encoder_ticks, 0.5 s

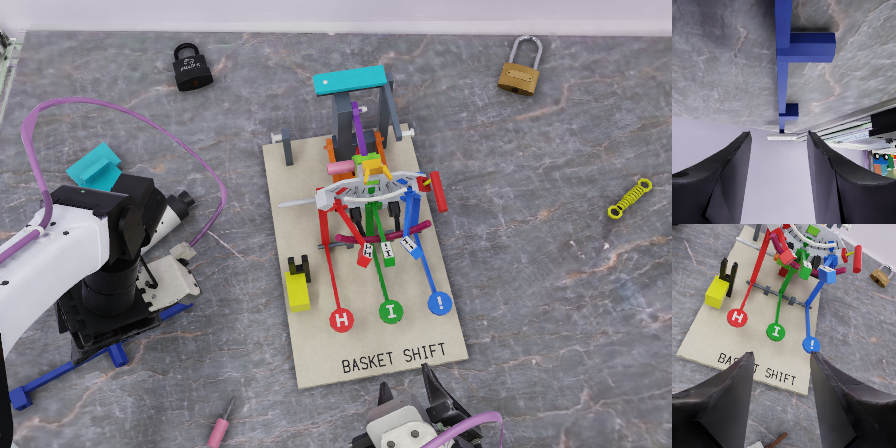R joints 95 64 40 -14 74 16, 137 -55 220, 94 31 -17, 35 -87 36, 41. L joints -11 99 60 -65 -16 46, 220 335 67, -18 31 -93, -86 -51 0, 40. Camera 5 6 868, 42 1 -91, 0 -100 -1
3130,2781,2503,1889,2895,2230,41,1922,3174,2726,1311,1865,2574,40

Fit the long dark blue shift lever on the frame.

3130,2781,2503,1889,2895,2230,41,1922,3174,2727,1298,1863,2577,40
